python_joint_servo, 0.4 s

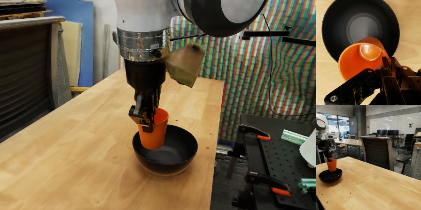R joints 18 8 7 -131 -11 134 33, 463 194 148, -3 -15 -99, 0 99 -15, 6. Camera 344 574 407, 23 -86 -46, -96 -29 6
arm.servo_j([0.313, 0.142, 0.127, -2.295, -0.192, 2.345, 0.579])
arm.gripper.move(0.006)

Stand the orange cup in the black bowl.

arm.servo_j([0.304, 0.145, 0.098, -2.479, -0.248, 2.570, 0.608])
arm.gripper.move(0.000)
